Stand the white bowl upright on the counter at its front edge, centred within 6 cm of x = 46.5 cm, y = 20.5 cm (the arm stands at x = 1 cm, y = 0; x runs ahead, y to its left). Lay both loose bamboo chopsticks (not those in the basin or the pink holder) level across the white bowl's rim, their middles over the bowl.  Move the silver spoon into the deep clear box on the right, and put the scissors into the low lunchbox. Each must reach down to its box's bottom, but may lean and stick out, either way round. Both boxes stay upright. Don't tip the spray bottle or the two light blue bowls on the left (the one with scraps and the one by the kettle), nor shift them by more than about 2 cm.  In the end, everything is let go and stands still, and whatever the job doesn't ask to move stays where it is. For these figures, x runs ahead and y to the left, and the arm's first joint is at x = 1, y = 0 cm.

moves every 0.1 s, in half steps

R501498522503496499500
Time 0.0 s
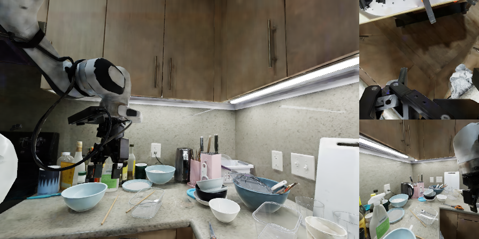C496 R448535354505597475419518555089e419430260

R501496543506492501500
R502492584512484503500
R504488615514478504500
R502484648516472508500
R504484667516468508500
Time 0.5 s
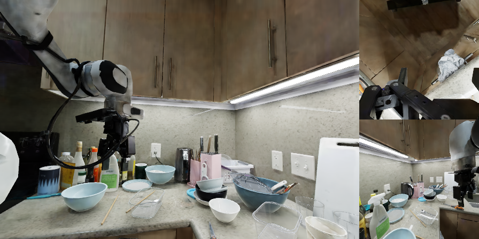C496 R448533366506599484414513550089e421428265

R504486675517468511500
R505488677517466511500
R505492659514470511500
R504494641511474512500
R502496610508480510500
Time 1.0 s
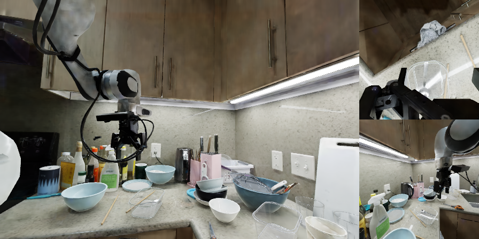C496 R449530395503600497406504533089e428425284

R500496587506484509500
R499496563505488508500
R498494546503490507500
R496494533503494507500
R497494524501496506500
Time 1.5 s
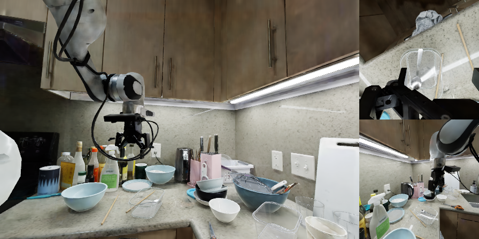C496 R450530403502600499404502528089e430426291

R497496520501496506500
R497496517
R498496515
R496496514
R497498512
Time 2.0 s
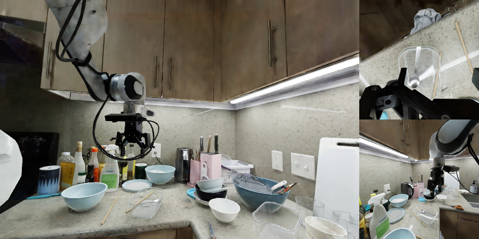C496 R450530404500600500404500527089e431426291

R497500508
hold
hold
hold
R500498496
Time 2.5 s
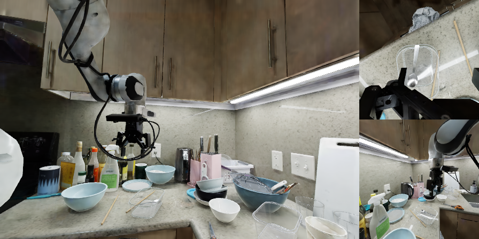C496 R449530405499600500403499526089e432426293

R500498496
R500498496
R500498496
R500498496
R500498496
R500498496
R507518504504502498492
R513538513508504498492
R526576526515508495481
R536610537521512492487
R547640546525516490473
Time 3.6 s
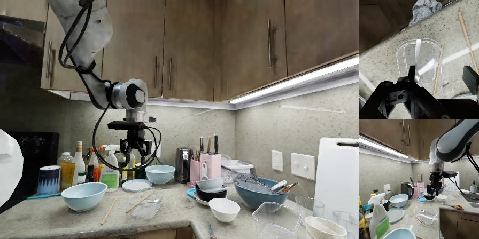C496 R452536408500600505404498527068e432426295

R554656550529518487483
R553660552527516486472
R548656551526516488481
R534644547520512491487
R525634544515508495500
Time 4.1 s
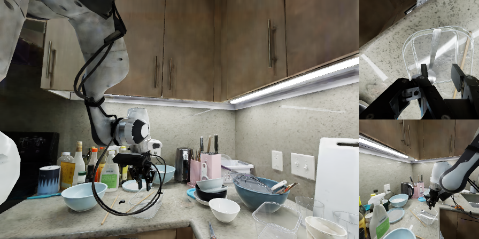C496 R462566417508598520407500536037e440432314

R513618539511506497500
R507606542508504498500
R501582540507502500500
R496564537507502500500
R495542530506502501500
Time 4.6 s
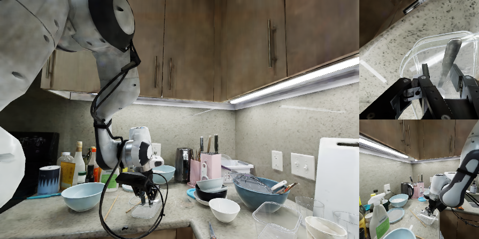C496 R464583420509597522407500537035e444440328

R494528525
R493514519
R492508516506502499500
R492504514506502499500
R491504511506500499500
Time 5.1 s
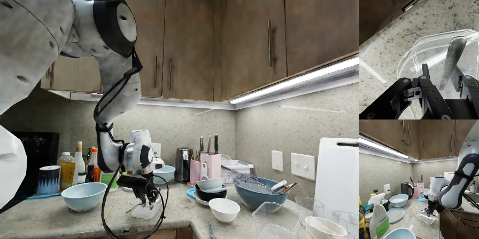C496 R465585422509597522407501538035e445442330

R491504511
R491504511
R492504509
R494504506
R498502503
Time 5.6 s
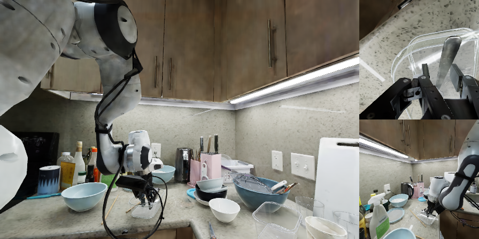C496 R464586423510597524407500537035e445442331

hold
hold
hold
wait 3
R498500499500500500465
R498498499500500500465
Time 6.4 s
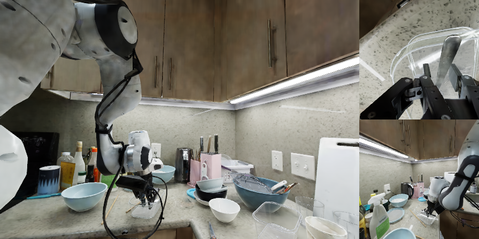C496 R464586423510597524407500538027e445442331

R498500499500500500468
R499500497500500500478
R498500499500500500487
R501500498500500500489
R499474494500500500489
R496448491500500500489
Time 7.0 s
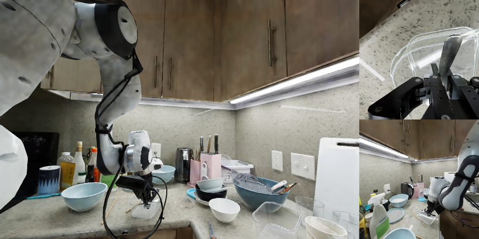C496 R464586423510597524407500538011e445442331

R496408488
R494372482
R513358468496502502490
R530358455494502501490
R577394437492504502490
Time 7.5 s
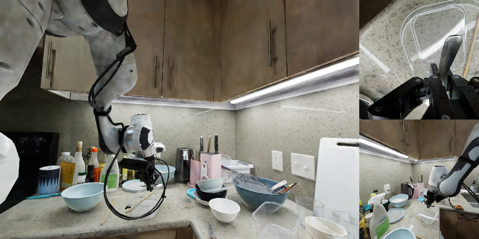C496 R467565425511596526409500540011e443435319

R614432427491508504490
R641462421489510507490
R652478422489510507490
R655482429489510507490
R652478437490508508490
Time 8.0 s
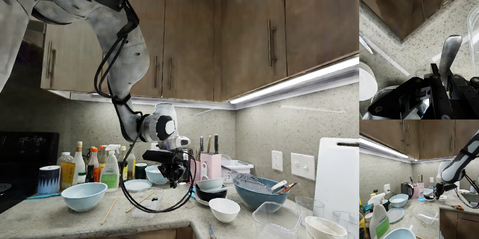C496 R496558412512597520413501549011e446432311

R650476445492508509490
R650478452491508511490
R652482456491508511490
R655486460493508512490
R655490462493510512490
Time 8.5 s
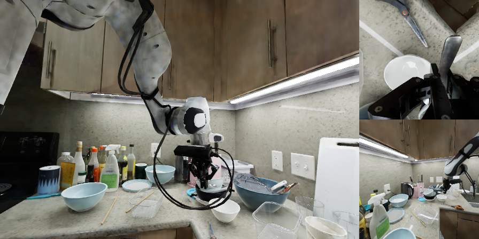C496 R527553400512598514418502557011e453433311

R657490463493510512490
R658490466494508513490
R658490469494508513490
R660488470496508514490
R661488473496508514490
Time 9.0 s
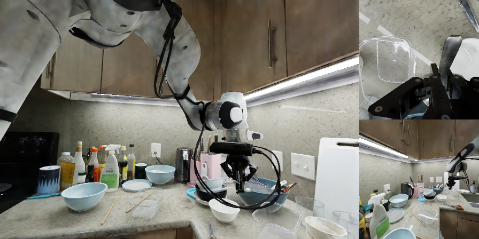C496 R558550389511599507424503565011e466440315

R656492477498508515490
R649496480499508513490
R623522492500504512490
R598546502502500513490
R559578515503498511490
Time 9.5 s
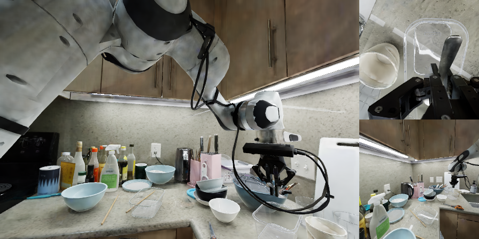C496 R583552382509600503430504571011e479451320

R535600524504496509490
R516608527506494509490
R513606529507494507490
R511584528508494505490
R509564527508494505490
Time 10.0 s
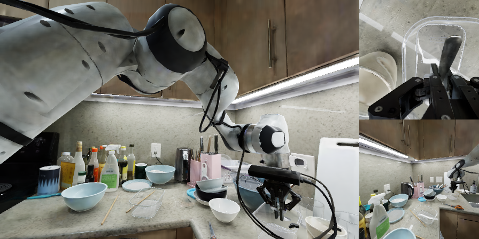C496 R586572383506600501430504571011e486462324

R507538526510494504490
R507520523510496504490
R503506521510496504490
R502500520511496505490
R500498519511496505490
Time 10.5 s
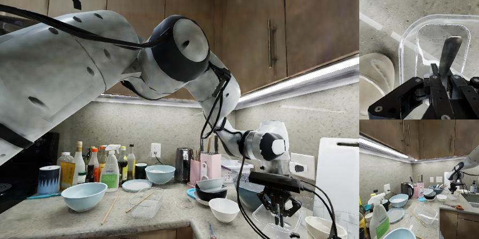C496 R587576384506600501430504571011e488465325

R500498519510496504490
R501498517508494505490
R501498517508494505490
R500500514508496505490
R500500507505498503490
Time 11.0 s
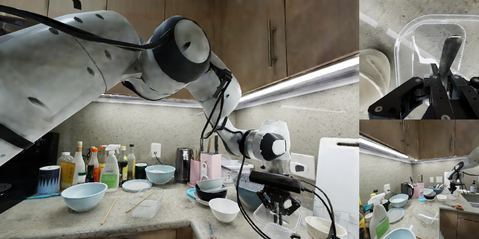C496 R587575386505600504429501570011e488465325

hold
hold
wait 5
R484508495499502502490
R470516491499506502490
R472526492
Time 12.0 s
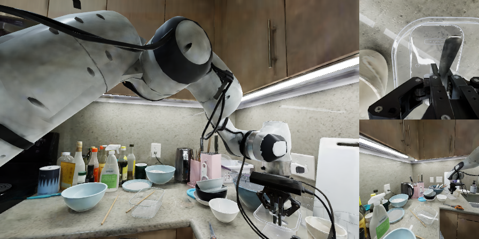C496 R587576386504600506428499570011e489465325

R476534492
R486530496
R494526499500506496490
R497518498500506496490
R496510500500506496490
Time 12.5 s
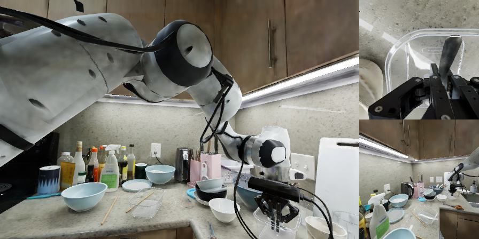C496 R584581385503600505428498570011e489466325

R496506500500506496519
R496506500500504496519
R496506500500504496518
R496506500500506496509
R495480497
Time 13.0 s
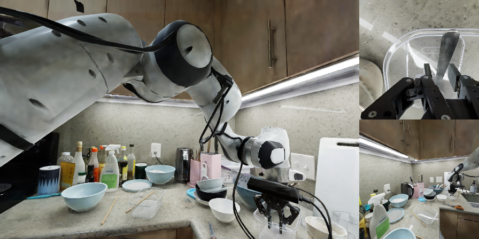C496 R584582386504600505429499570030e489466326

R495452497
R496410495
R495376490
R468362483497490501500
R444360477497480501500
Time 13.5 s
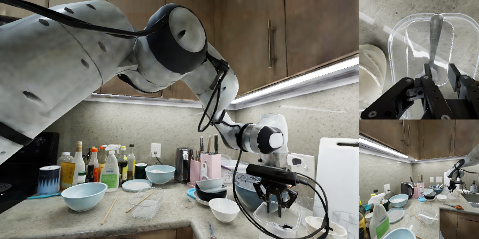C496 R585567388506599508429498571030e485460323

R400402471497462501500
R365444463498446499500
R338498458498434499500
R325534455500428496500
R324558454503426495506
